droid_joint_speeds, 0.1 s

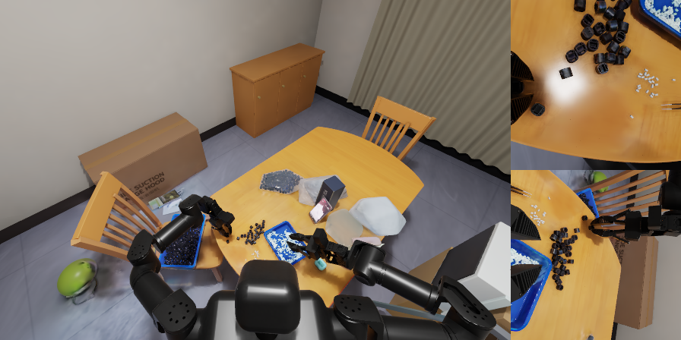R joints -54 -98 71 -147 -71 12 8, 343 -129 174, 46 76 -47, 86 -51 0, 26. L joints -72 51 -79 -89 7 -1 -83, 443 182 35, -22 -31 -93, -81 59 0, 13. Camera -62 22 1109, 67 1 -75, 0 -100 -1

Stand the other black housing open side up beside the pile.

[0.00, 0.00, 0.00, 0.00, -0.01, 0.00, 0.00, 0.72, 0.02, -0.01, -0.01, 0.06, -0.02, -0.05, 0.04, 0.91]
